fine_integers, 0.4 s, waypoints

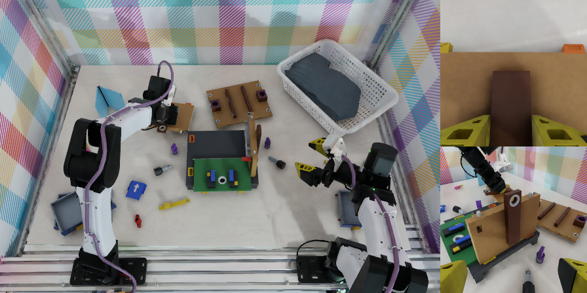R 259 -227 190, 59 78 -21, 80 -60 1, 69. L 502 180 53, 57 -4 -82, -17 -98 -6, 30. Camera -159 -6 967, 50 1 -87, -1 -100 -1
25890,-22712,19043,-18650,-9483,-15129,6898,50161,18012,5314,-29769,2773,-9320,3004

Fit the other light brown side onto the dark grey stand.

25892,-22714,19042,-18639,-9505,-15150,6898,45971,15705,16478,-34157,-4977,-7671,0
